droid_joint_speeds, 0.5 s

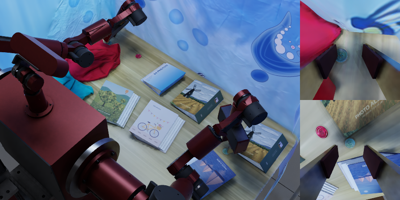R joints 142 -101 -70 -82 -29 128 10, 500 -326 57, 0 0 -100, -55 -83 0, 46. L joints -145 -107 85 -38 39 100 -103, 651 446 25, -4 44 -90, 100 9 1, 44. Camera -256 -593 1300, 46 40 -79, 65 -76 0

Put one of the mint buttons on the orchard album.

[-0.02, 0.00, 0.01, 0.00, 0.01, -0.04, 0.01, 0.52, -0.03, 0.02, -0.15, -0.08, -0.09, 0.02, -0.10, 0.53]
